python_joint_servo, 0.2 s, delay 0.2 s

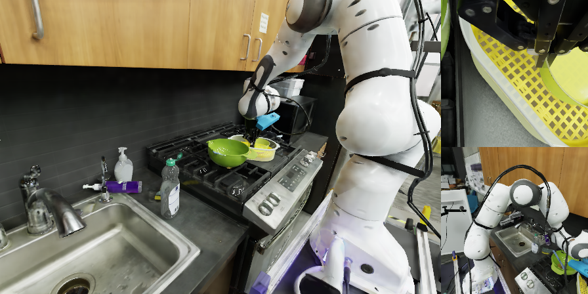R joints -21 31 -14 -118 -16 155 -14, 497 -376 285, -2 -25 -97, -9 -96 25, 5. Camera 12 539 687, 55 -74 -39, -77 -63 11
arm.servo_j([-0.374, 0.546, -0.239, -2.052, -0.274, 2.706, -0.242])
arm.gripper.move(0.005)

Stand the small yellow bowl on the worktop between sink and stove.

arm.servo_j([-0.358, 0.466, -0.250, -2.067, -0.282, 2.635, -0.252])
arm.gripper.move(0.000)
